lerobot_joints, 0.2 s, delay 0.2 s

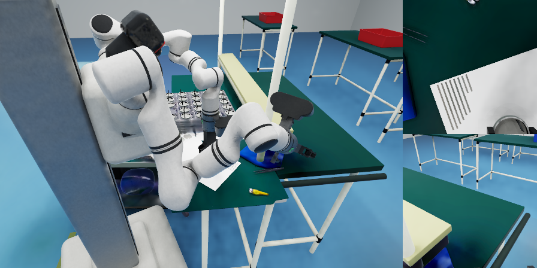R joints 12 115 -44 -115 -130 -93 147, 426 -314 204, 77 24 -58, 30 -95 0, 62. L joints -94 -116 141 62 103 79 -180, 255 -67 46, 0 -1 -100, -99 -11 0, 47. Camera -70 -654 629, 36 73 -58, 90 -44 0
{"right_j1.pos": 12.4, "right_j2.pos": 115.0, "right_j3.pos": -43.9, "right_j4.pos": -114.5, "right_j5.pos": -130.3, "right_j6.pos": -93.0, "right_j7.pos": 147.3, "right_grip.pos": 100, "left_j1.pos": -93.5, "left_j2.pos": -115.8, "left_j3.pos": 140.8, "left_j4.pos": 61.7, "left_j5.pos": 102.6, "left_j6.pos": 79.4, "left_j7.pos": -180.1, "left_grip.pos": 75}

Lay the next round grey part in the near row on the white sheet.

{"right_j1.pos": 12.4, "right_j2.pos": 115.0, "right_j3.pos": -43.9, "right_j4.pos": -114.5, "right_j5.pos": -130.3, "right_j6.pos": -93.0, "right_j7.pos": 147.3, "right_grip.pos": 100, "left_j1.pos": -93.2, "left_j2.pos": -118.6, "left_j3.pos": 142.0, "left_j4.pos": 58.0, "left_j5.pos": 103.6, "left_j6.pos": 77.3, "left_j7.pos": -178.7, "left_grip.pos": 59}
